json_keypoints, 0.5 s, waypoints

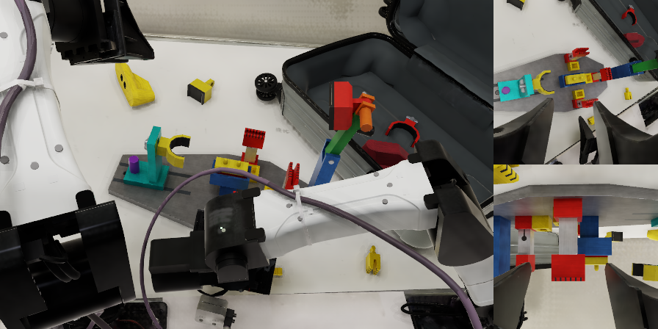R 129 94 96, 58 -13 -80, 23 97 0, 77. L 246 256 344, 66 -59 -47, -35 -79 51, 39. Camera -252 190 710, 63 -15 -76, -8 -99 13
{"right": {"points": [59.3, 109.8, 192.4, 118.4, 47.0, 96.1, 140.3, 141.0, 96.6]}, "left": {"points": [166.2, 326.9, 399.3, 235.3, 232.9, 358.6, 255.8, 279.8, 328.5]}}

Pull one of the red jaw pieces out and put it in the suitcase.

{"right": {"points": [61.2, 106.1, 196.7, 125.4, 43.0, 104.0, 146.4, 136.5, 104.4]}, "left": {"points": [166.2, 327.0, 399.5, 235.0, 232.5, 359.0, 255.9, 280.1, 328.3]}}
